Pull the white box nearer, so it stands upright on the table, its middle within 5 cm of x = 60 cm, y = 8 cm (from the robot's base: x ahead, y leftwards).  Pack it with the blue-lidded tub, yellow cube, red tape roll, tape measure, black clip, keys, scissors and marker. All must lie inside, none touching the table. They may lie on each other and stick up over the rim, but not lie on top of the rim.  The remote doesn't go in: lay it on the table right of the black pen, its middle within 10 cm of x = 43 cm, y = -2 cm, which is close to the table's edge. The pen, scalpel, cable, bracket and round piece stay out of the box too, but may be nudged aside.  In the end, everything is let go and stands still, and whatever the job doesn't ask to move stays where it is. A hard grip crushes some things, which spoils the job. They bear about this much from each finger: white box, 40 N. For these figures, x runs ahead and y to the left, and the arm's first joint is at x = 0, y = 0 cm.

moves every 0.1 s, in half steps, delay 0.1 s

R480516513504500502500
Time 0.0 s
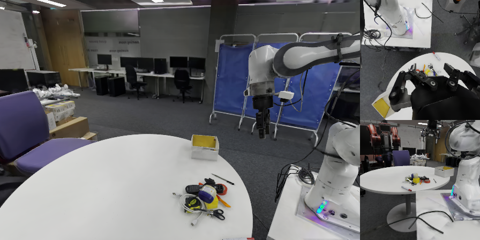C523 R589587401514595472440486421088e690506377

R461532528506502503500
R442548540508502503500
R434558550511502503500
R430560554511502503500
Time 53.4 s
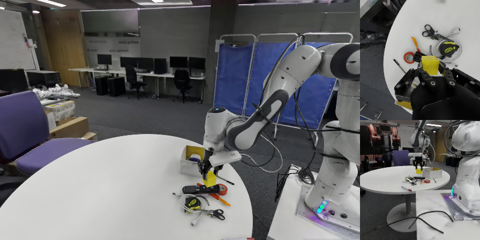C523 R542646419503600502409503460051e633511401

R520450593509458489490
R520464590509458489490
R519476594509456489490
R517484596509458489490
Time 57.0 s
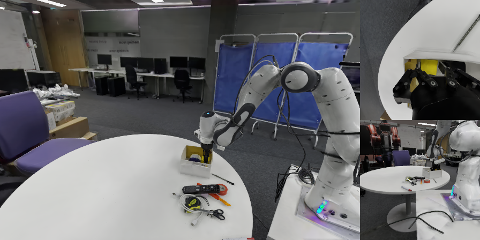C523 R549669480509597521480522405060e617527423

R498500504504502502500
hold
hold
hold
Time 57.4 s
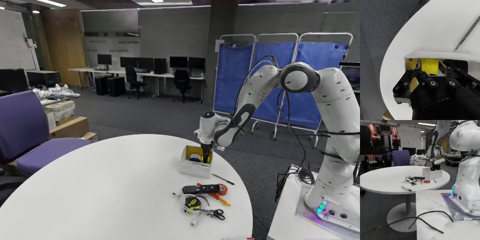C523 R549669481509597522479524405060e617527423

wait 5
R501454499
R501408499
R502364496
R507334490
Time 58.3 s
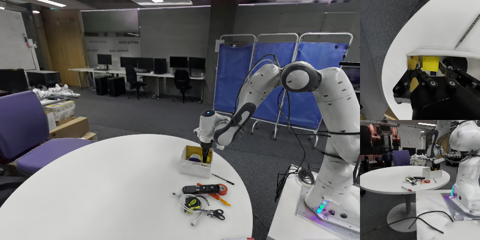C523 R547663482507597524478525406060e620524421

R506360454493498495500
R505400422489496497500
R503452397485496495508
R503488388482494495508
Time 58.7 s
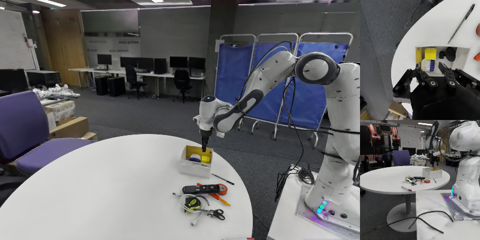C523 R544645477506597524478525406062e626518416

R502504390482494495506
R500508394482496495500
R500506397483496496500
R499504398483496496500
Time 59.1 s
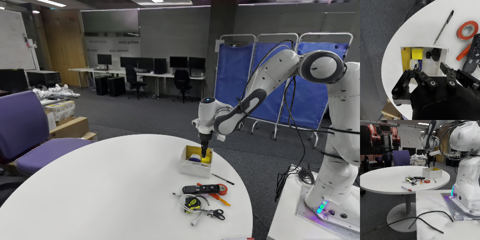C523 R541648463506598518481519404069e627516413

R497502397483498496500
R497502397485498495500
R496502398485498495500
R496504398485498495500
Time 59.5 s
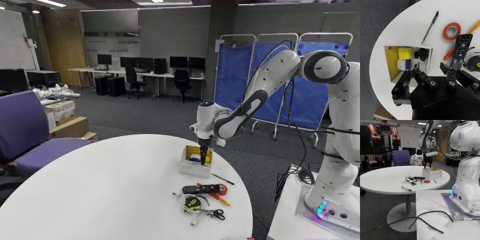C523 R538650449506599512483513402069e626516411

R496506398485500495500
R496508401485500495500
R496510406485500495500
R497510416486500497500
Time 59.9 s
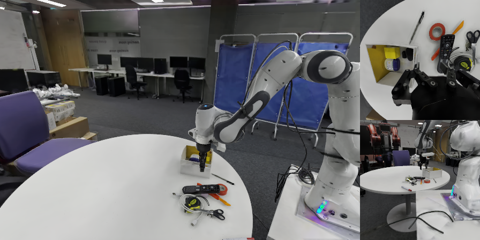C523 R536652436505600507485508401069e625517409

R499508428487500495500
R502504449490500495500
R503504456492502497500
R502502460492502497500
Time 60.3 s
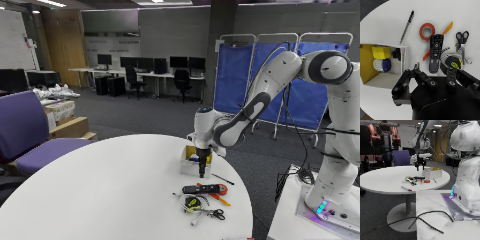C523 R534653428505600504486505401069e624517408

R502502460492502497500
R500502462492502497500
R500502465492502497500
R500502465492502497500
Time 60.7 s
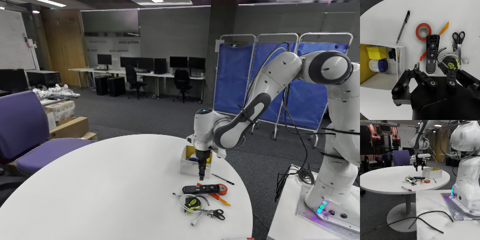C523 R534654425506600503486504401069e623517408

R499500466492502497500
R499500466492500497500
R500498473494502497500
R499498479494502497500
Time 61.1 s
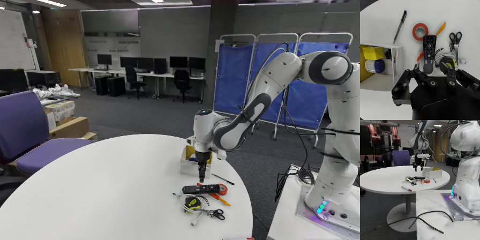C523 R534654422506600501487502401069e623517407

R501498483494502497500
R501496486494502497500
R501496486494502497500
R501496486494502497500
